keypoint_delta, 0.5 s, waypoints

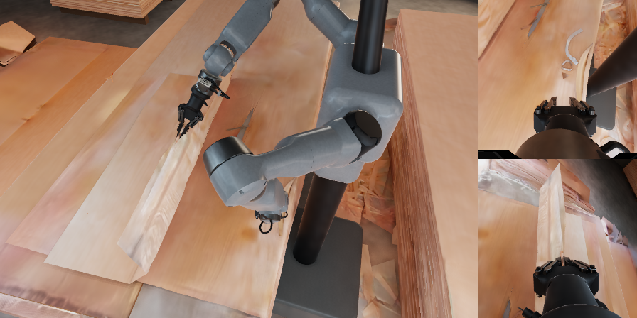R -215 799 821, -48 82 -31, -87 -43 22, 9. L 101 1031 632, 2 91 41, 100 0 -5, 35. Camera 1106, 0 75 67, 100 0 0

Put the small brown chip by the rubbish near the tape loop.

R541515491512502495527514491 L491499475501499501501499503
